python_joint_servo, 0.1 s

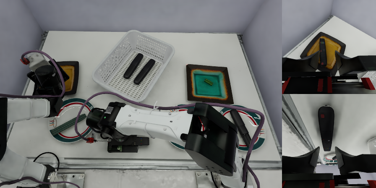R joints 68 123 92 -62 2 -21, 152 23 42, 0 -6 -100, 100 -1 0, 57. L joints 0 98 35 43 -30 -18, 425 376 100, 82 50 -29, 55 -83 13, 57. Camera 1 5 707, 47 -1 -88, -2 -100 1
right.servo_j([1.181, 2.146, 1.613, -1.084, 0.034, -0.370])
right.gripper.move(0.057)
left.servo_j([-0.004, 1.709, 0.609, 0.759, -0.529, -0.310])
left.gripper.move(0.057)

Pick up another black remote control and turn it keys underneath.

right.servo_j([1.174, 2.167, 1.557, -1.008, 0.017, -0.371])
right.gripper.move(0.046)
left.servo_j([0.048, 1.569, 0.630, 0.439, -0.241, -0.432])
left.gripper.move(0.058)
